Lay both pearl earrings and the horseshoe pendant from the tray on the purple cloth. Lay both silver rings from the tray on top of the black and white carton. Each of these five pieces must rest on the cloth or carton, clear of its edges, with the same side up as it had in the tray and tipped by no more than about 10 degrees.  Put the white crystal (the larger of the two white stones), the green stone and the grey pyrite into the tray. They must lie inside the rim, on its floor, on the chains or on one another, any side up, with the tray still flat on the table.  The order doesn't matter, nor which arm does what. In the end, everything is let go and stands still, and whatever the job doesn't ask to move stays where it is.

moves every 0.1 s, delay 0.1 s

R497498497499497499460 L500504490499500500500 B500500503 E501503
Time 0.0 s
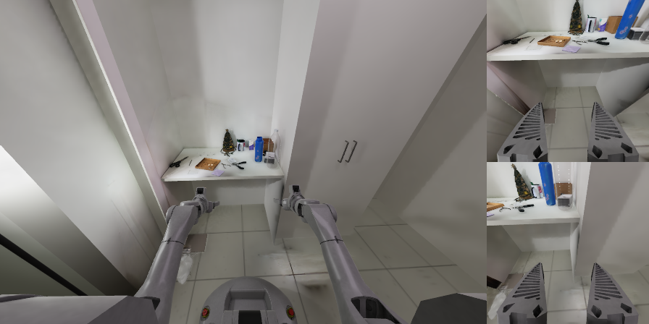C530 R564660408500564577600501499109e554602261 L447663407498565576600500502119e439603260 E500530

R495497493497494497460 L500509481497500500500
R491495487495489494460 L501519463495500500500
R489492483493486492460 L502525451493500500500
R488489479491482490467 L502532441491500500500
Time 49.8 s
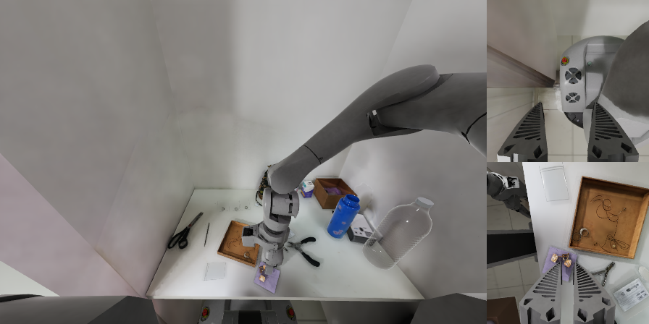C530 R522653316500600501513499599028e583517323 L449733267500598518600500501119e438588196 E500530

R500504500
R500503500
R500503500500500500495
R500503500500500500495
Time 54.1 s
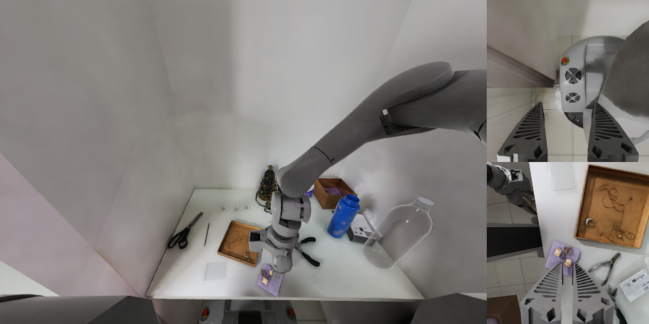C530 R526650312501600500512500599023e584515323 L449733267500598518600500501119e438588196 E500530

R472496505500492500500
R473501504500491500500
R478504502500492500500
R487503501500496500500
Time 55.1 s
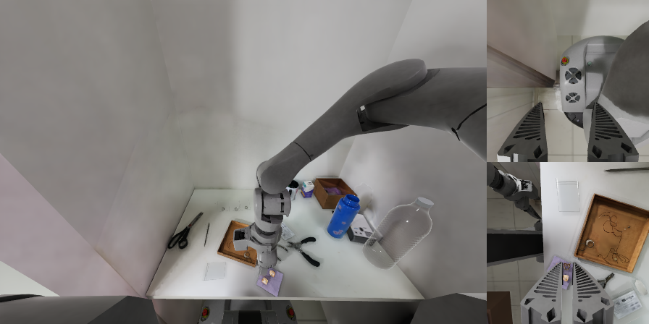C530 R516651313501600501502499600023e576516325 L449733267500598518600500501119e438588196 E500530

R499511500
R500510500
R499507501
R499505501
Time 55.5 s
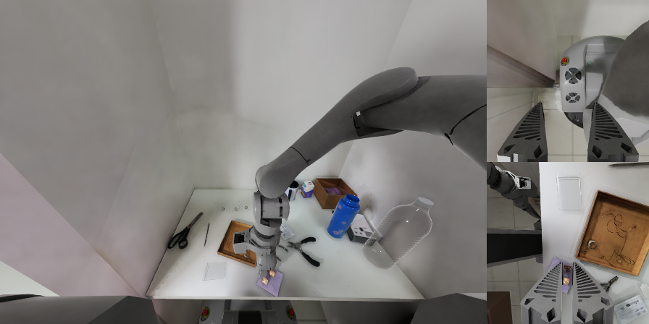C530 R516654313501600500501499600023e575518325 L449733267500598518600500501119e438588196 E500530

R499504501
R500504501
R500503501
hold
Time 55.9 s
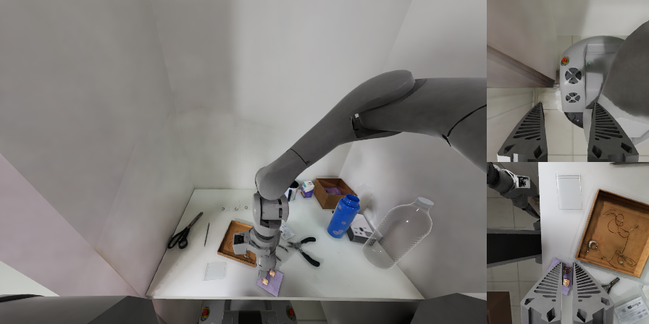C530 R516655313501600500501500600023e575519325 L449733267500598518600500501119e438588196 E500530

hold
hold
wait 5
R500501500499500500495
R500501500499500500495
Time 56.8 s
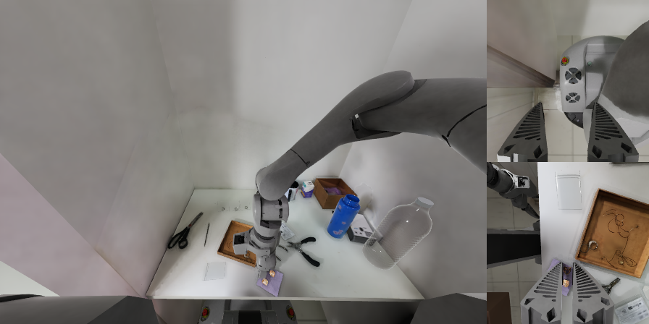C530 R515655313500600500501500600020e575519325 L449733267500598518600500501119e438588196 E500530

R501500499499500500494
R501500499500500500494
R501500499500500500495
R500500498499500500495
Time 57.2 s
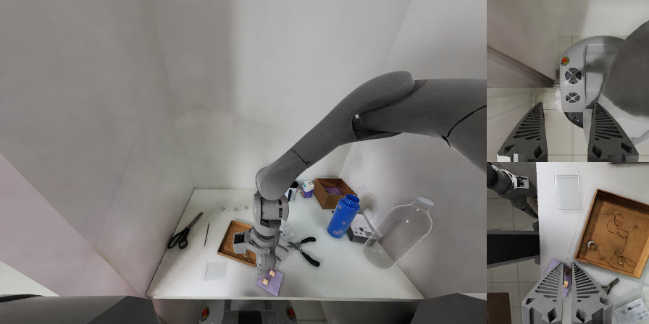C530 R516655314500600501501499600018e575519325 L449733267500598518600500501119e438588196 E500530

R500500498499500500507
hold
hold
hold
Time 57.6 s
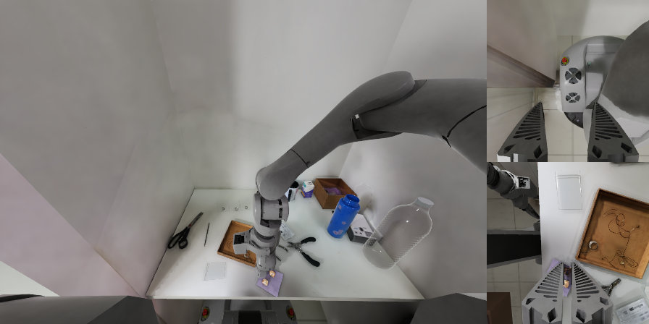C530 R515655313500600500502500600017e576519325 L449733267500598518600500501119e438588196 E500530

R501494502
R502487503
R501489504501503500500
R501494503501507500500
R500497504501509501500
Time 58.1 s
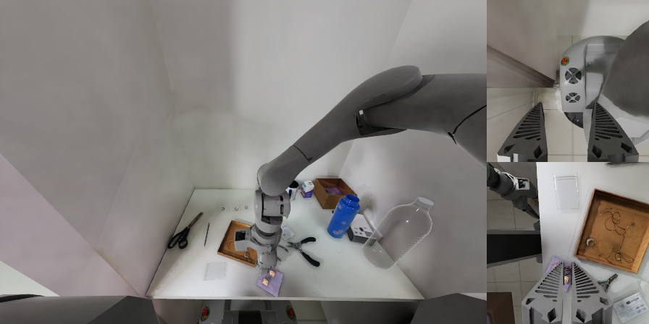C530 R517653313501600500506500600017e577517325 L449733267500598518600500501119e438588196 E500530

R500497504500510501500
R502498504500512500500
R502499507501514500500
R502500507501513500500
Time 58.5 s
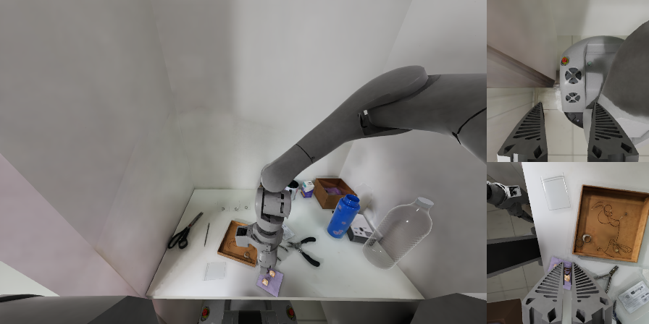C530 R518652314501600499522500597017e579518324 L449733267500598518600500501119e438588196 E500530

R501500506501511501500
R501501505501508501500
R501502503500506500500
R500504500500503500500
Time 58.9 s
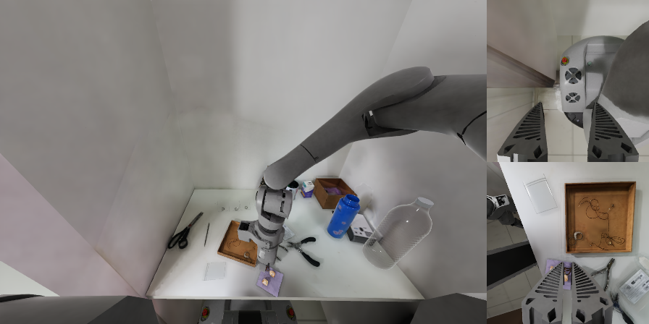C530 R519653316500600500534500594017e582518324 L449733267500598518600500501119e438588196 E500530

R500506501
R500505500
R499504501
R499503502
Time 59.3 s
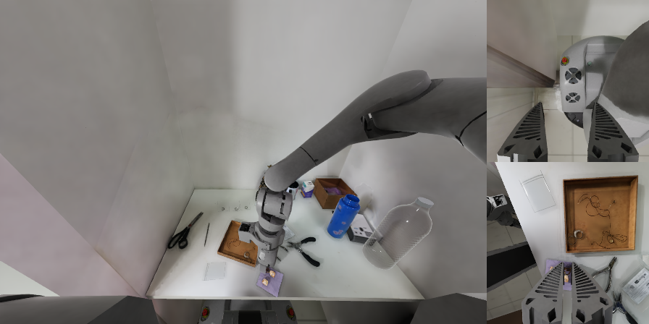C530 R519654316500600500535500594017e582519324 L449733267500598518600500501119e438588196 E500530

R499502502
R499501501
hold
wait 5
R500501500500500500514
